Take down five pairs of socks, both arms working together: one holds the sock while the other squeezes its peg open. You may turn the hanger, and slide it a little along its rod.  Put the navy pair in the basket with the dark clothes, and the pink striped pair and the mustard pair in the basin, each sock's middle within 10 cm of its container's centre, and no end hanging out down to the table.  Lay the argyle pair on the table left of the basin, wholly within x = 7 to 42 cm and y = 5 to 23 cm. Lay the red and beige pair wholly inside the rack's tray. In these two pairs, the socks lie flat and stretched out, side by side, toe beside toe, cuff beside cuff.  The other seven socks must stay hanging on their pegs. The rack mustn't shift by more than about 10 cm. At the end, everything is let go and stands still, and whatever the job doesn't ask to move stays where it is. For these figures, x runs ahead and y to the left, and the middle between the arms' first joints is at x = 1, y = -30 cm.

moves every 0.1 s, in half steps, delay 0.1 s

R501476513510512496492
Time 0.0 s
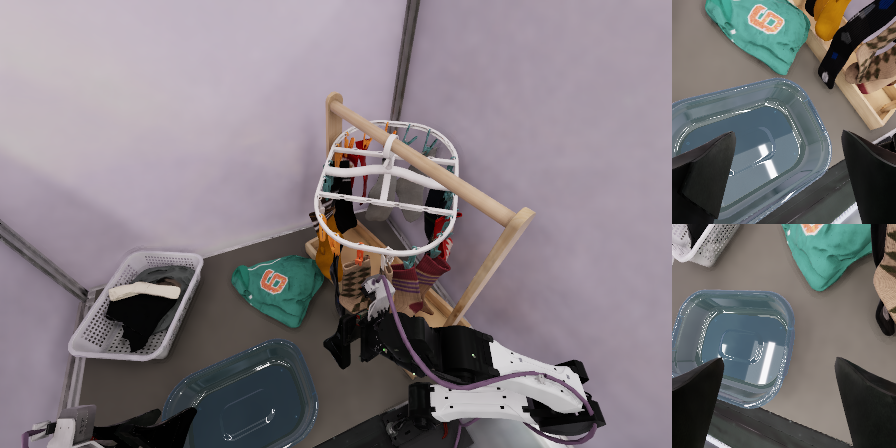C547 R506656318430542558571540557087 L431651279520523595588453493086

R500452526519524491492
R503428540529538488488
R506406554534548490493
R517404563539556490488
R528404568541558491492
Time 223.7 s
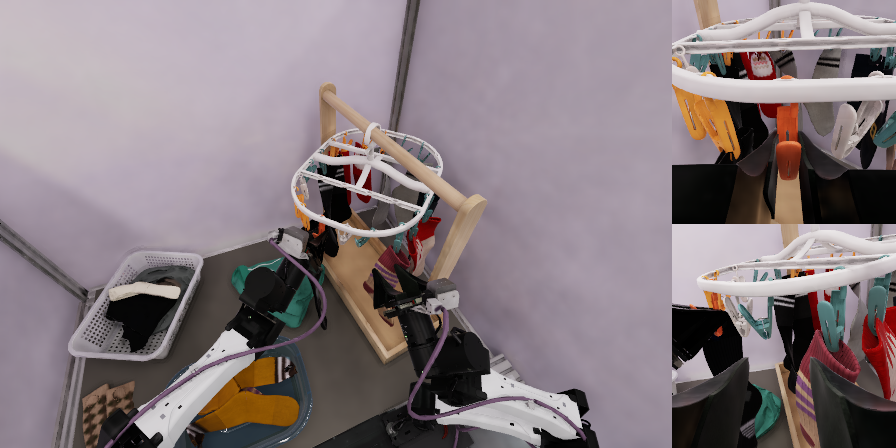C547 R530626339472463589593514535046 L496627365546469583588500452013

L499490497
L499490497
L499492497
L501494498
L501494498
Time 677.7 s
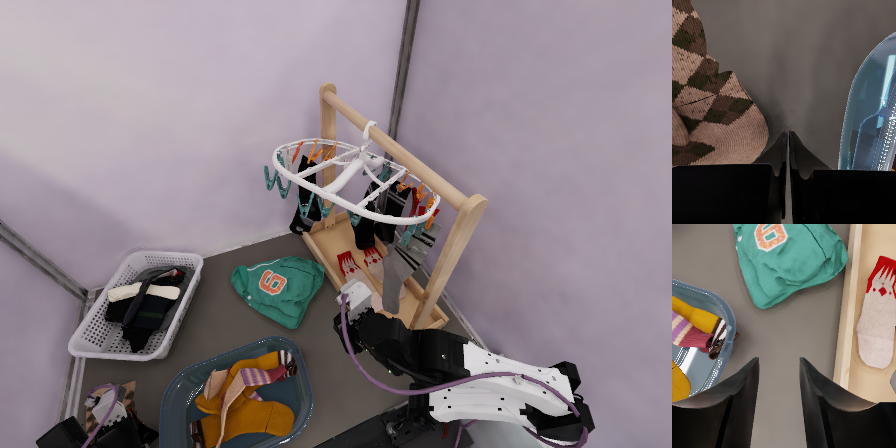C547 R505663328439540568574499567029 L390724280506581559586466538000

L493518497506502492500
L493516497505504493500
L491514496505504493500
L487508495
L484504496
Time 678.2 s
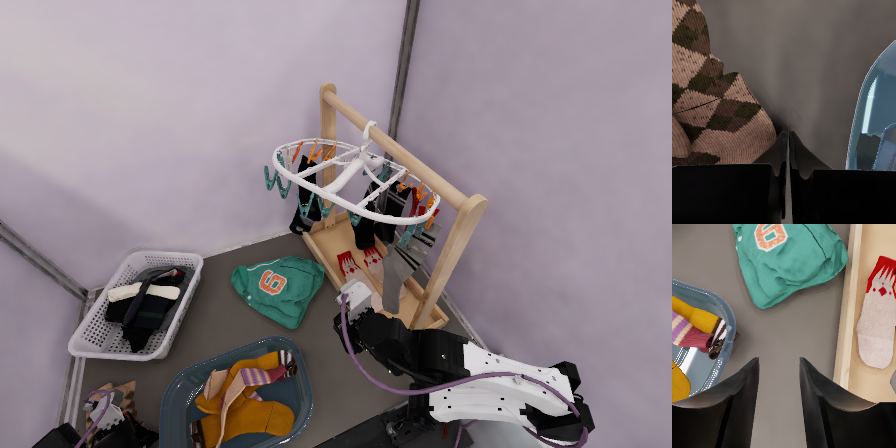C547 R505663328439540568574499567029 L389727279510579560584460538000

L483500495
L479498493
L475498492
L472498490498502506500
L473498491497502507500
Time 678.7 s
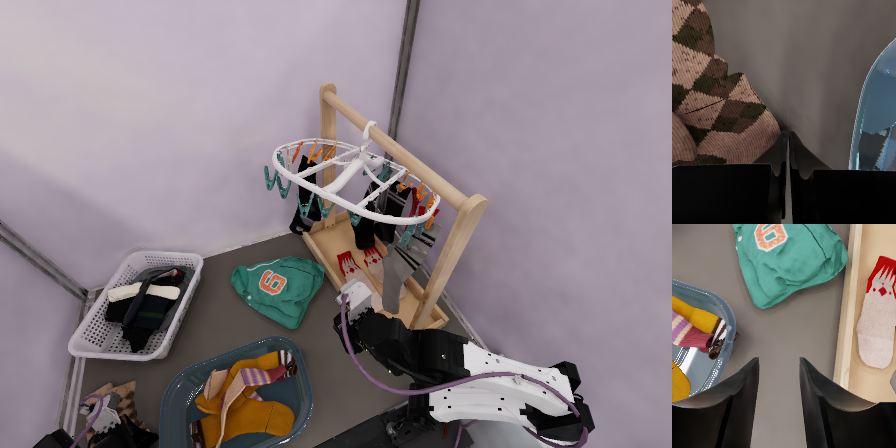C547 R505663328439540568574499567029 L389727279512577563583458536000

L478498491495500507500
L482498492496500505500
L482498492496500505500
L482498492496500505500
L483498493496500505500
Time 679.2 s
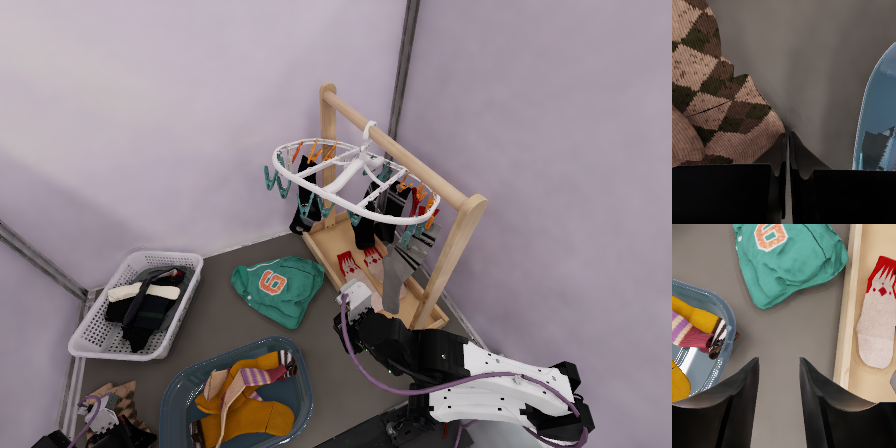C547 R505663328439540568574499567029 L388727279512577563584458535000

L485500494496500505500
L493500495
L498500495
hold
hold
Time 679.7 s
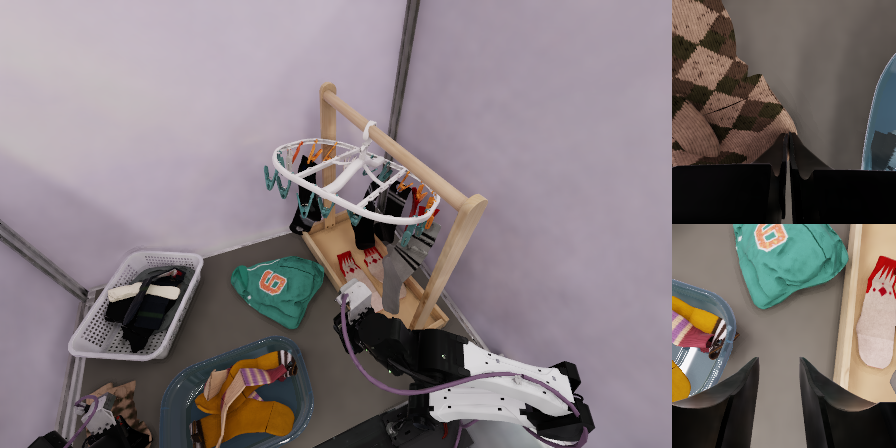C547 R505663328439540568574499567029 L386727278510578561585461536000

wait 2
L505498504
L510498506
L514498508
L518498510
L521498511
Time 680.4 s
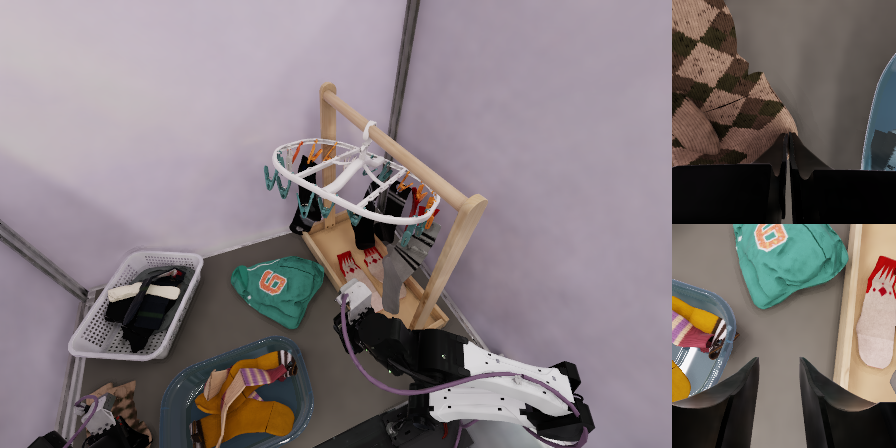C547 R505663328439540568574499567029 L386727278510579561585461536000

L522500509
L519506506
L516512502
L515516500
L513516501
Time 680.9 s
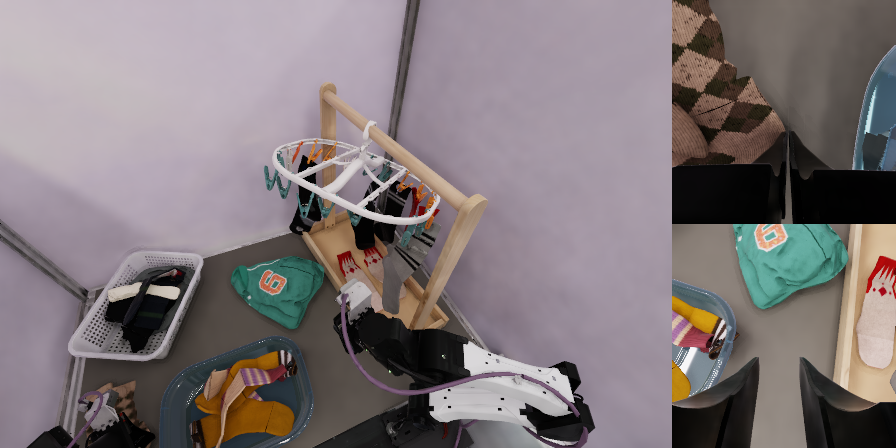C547 R505663328439540568574499567029 L387726279510578561585461536000

L513516501
L513518501
L514520502
L515520500
L515522500
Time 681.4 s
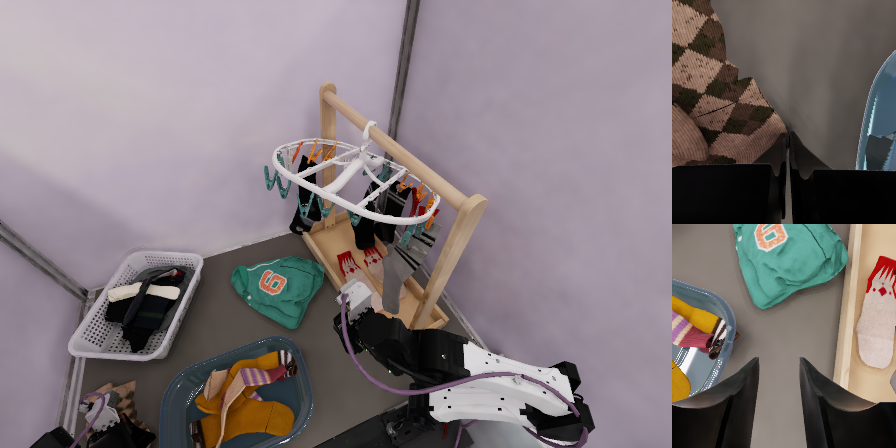C547 R505663328439540568574499567029 L387727279509578562585462536000

L513522499
L515522500
L500500500500500500500
L500500500
hold
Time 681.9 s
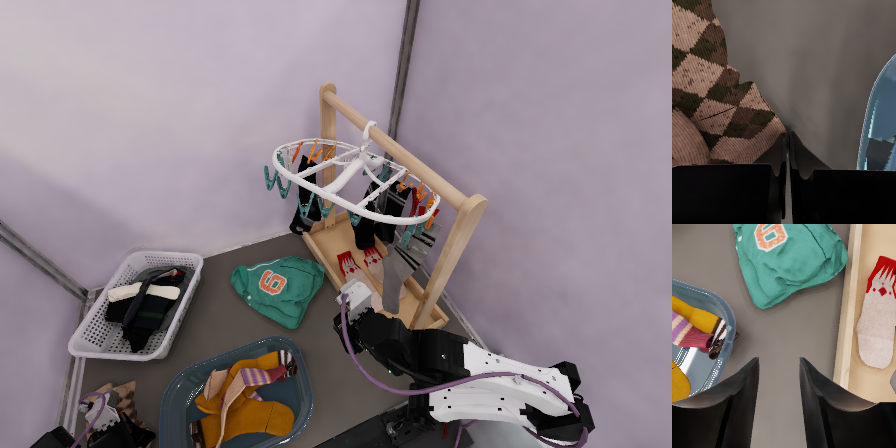C547 R505663328439540568574499567029 L387727280509578562585462536000

hold
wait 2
L498500499
L494500498
L492500494
L490500494
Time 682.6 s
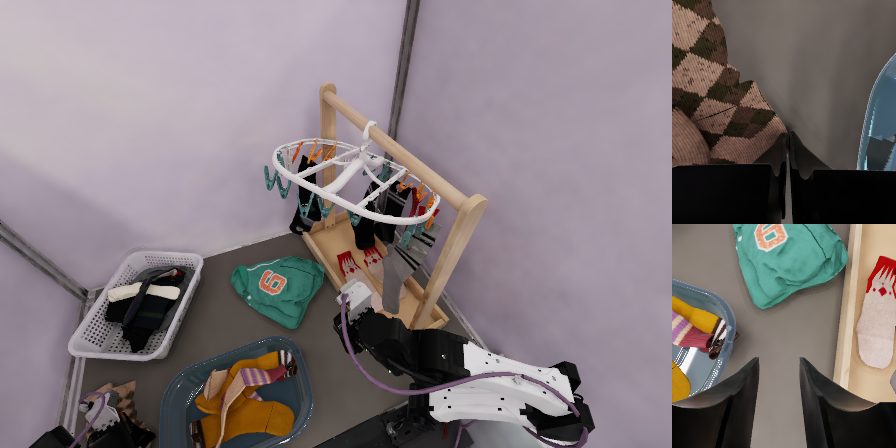C547 R505663328439540568574499567029 L387727280509578562585462536000

L489500491
L490500492501500498500
L490500492
L492500492500502496500
L496500494
